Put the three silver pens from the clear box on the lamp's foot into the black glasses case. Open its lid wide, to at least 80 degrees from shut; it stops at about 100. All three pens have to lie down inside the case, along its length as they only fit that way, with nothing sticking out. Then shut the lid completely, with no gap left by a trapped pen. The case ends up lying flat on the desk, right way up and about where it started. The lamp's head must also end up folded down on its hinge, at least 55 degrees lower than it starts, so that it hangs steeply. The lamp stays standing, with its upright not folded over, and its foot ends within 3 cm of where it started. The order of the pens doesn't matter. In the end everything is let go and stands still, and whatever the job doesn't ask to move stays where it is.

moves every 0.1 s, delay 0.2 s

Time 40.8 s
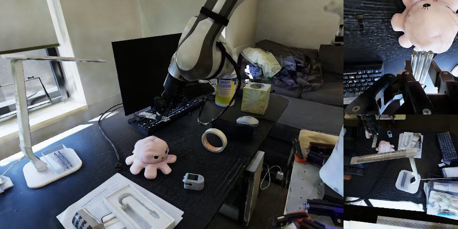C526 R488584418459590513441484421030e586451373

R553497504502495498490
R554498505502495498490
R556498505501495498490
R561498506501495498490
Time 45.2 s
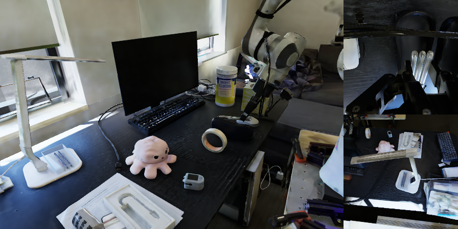C526 R569605444456590499453476415030e605449385

R502499496
R501498498
R500497500
R500497500
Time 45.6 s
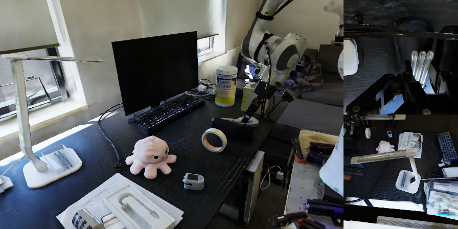C526 R570606443457590499453476415030e605449385

R500497500
R499497500
R499497500
R499498500
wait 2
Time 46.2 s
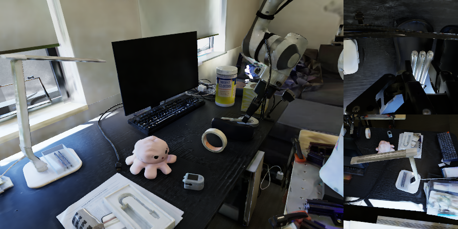C526 R570605443457590500453477415030e605449385

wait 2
R497510497
R495519495499501501490
R495526494
R496531495
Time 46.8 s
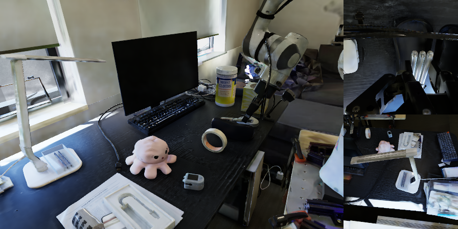C526 R570605442456590500452477415030e604449385

R498532498
R498530503
R497525506
R497521508
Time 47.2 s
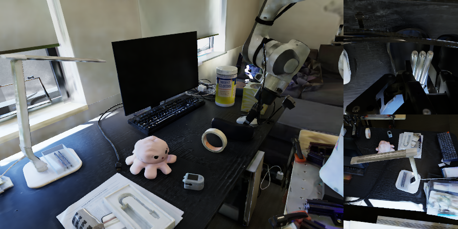C526 R569611439455589500452475416030e603451390

R497516508
R497513508
R497510507500500498514
R497509507500500498507
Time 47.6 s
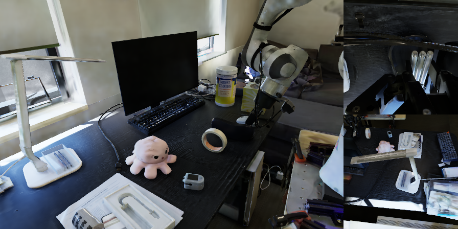C526 R569614439455589499452475416030e602453393

R497508506500500498507
R497508506
R498508504
R499507503
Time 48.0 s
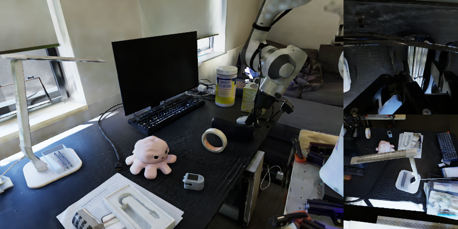C526 R569615440456590500452476415037e601453394

R500505502
R500502501
hold
R500498500
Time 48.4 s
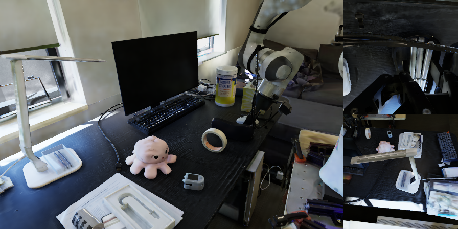C526 R568617441457590499452476416037e600455396

R501497500
R501492500
R501487501
R502475502
R503464503
R505451502
R506441498
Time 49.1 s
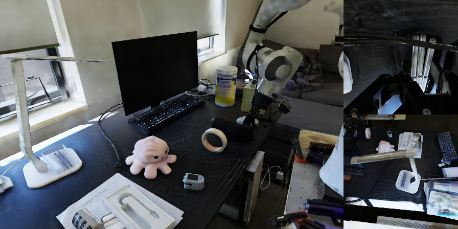C526 R568614443457590499452477416037e601453394

R506452493
R504466487
R504481483498500502500
R503491483497500502500
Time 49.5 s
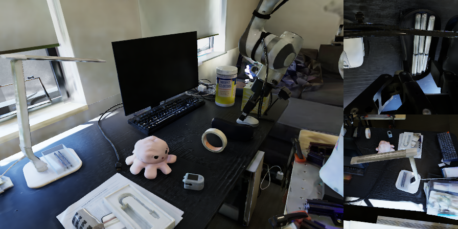C526 R569602447458591502451479415037e604449384

R503496484497499502500
R501496486497499502500
R501496490
R500495494
